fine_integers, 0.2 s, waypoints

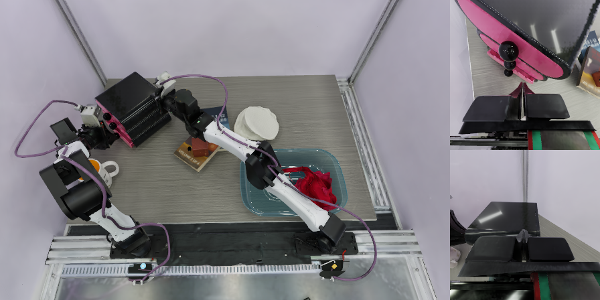R 499 282 200, 64 76 5, 76 -64 -1, 0. L 383 439 109, 81 -28 -51, -20 -96 22, 0. Camera -182 17 951, 51 0 -86, -1 -100 -1
49940,28243,19993,-16517,-7609,-17367,0,38308,43915,10941,25041,-996,13672,0

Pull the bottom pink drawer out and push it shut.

49847,28138,17013,-17321,-7980,-16779,0,39030,45190,9801,25091,-2823,14106,4071
